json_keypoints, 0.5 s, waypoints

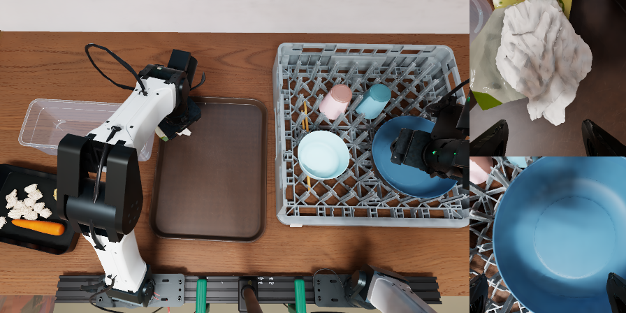R 275 -335 217, 40 -12 -91, -30 -95 0, 80. L 403 180 71, 12 9 -99, 66 -75 1, 51. Camera 63 34 792, 33 0 -94, 0 -100 0
{"right": {"points": [227.1, -320.1, 325.6, 290.3, -287.1, 217.0, 260.5, -382.2, 216.5]}, "left": {"points": [388.3, 168.9, 189.4, 426.4, 153.2, 71.2, 379.4, 206.6, 70.4]}}

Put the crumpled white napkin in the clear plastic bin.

{"right": {"points": [227.1, -320.0, 325.7, 290.2, -286.9, 217.1, 260.5, -382.0, 216.6]}, "left": {"points": [390.5, 169.6, 145.9, 426.2, 153.1, 27.1, 380.0, 207.9, 27.2]}}
